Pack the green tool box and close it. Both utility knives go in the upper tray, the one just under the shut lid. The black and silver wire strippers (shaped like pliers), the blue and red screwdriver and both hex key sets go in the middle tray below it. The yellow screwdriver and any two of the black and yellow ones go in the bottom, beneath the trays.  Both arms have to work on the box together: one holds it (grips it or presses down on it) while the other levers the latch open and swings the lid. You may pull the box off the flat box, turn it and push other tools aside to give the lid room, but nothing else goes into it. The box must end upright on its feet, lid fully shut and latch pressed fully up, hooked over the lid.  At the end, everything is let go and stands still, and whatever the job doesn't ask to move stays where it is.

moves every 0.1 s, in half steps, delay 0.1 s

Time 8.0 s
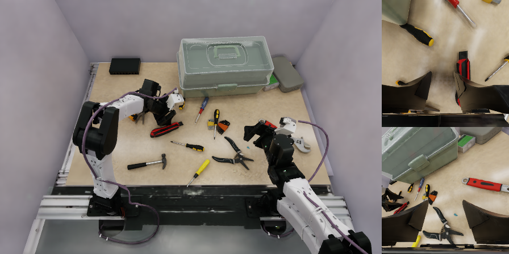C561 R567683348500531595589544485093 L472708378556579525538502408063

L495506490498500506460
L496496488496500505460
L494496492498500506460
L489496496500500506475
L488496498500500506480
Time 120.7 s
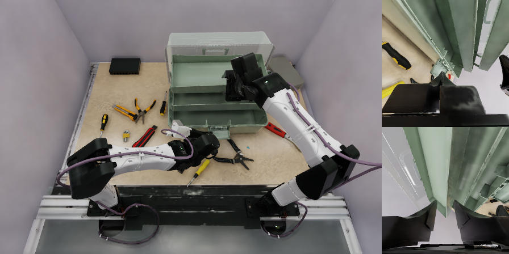C561 R531642374498571570502570429045 L517678344518551584533416544000

R497496497 L509458511508496484500
R497504501 L501476504503496491500
R499508502 L497484501502496494500
R499506502 L496492501
R499506502 L496498501
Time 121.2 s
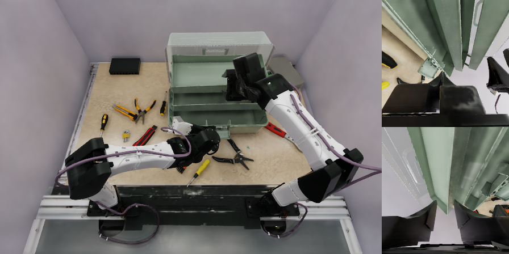C561 R531641374496571571501571429045 L519673346521547586526413542000

R499506502
R499506502
R499504502
R499504502
R499504502
R499504502
hold
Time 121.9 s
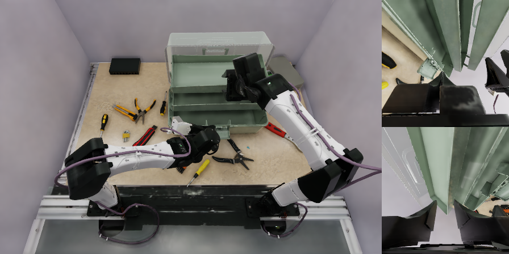C561 R531641374496571571501571429045 L518673346520547586525413542000

hold
hold
hold
hold
hold
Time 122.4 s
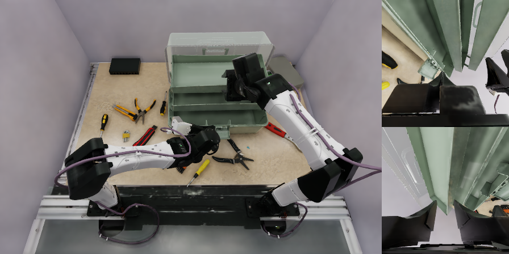C561 R531642374496571570501571429045 L518673346520547586526413542000

hold
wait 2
R502516507 L502506526500498494500
R501534515 L501512553498494487500
R500546519 L501530558498496487500
R501548522 L506552549498498489500
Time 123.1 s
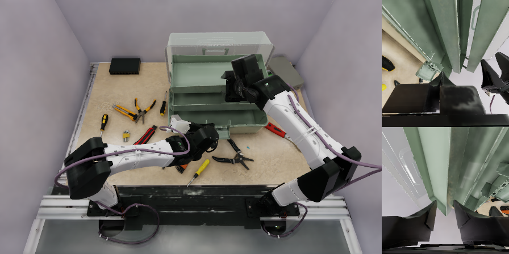C561 R530646375497572570502570428045 L516672352518546587520412542000

R501536522 L514570522498504495500
R504528520 L512582502496506499500
R503514516 L501586492495506502500
R504506512 L495582490495506502500
R504500508500500500460 L495566490497506503500
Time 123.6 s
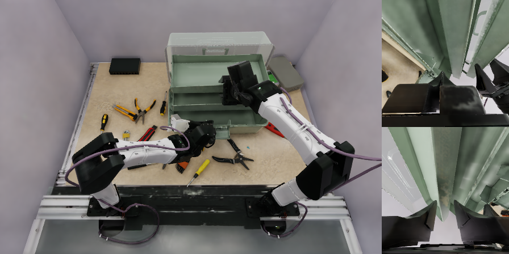C561 R529652377497571570501570429045 L517679354519545587517411542000

R505502504500500500460 L498552493497506503500
R506502502498500499467 L499542496497504503500
R506504502499500497485 L499540496496504505500
R506504502499500497485 L498544495496504507500
R506504502499500497485 L498546495496504507500
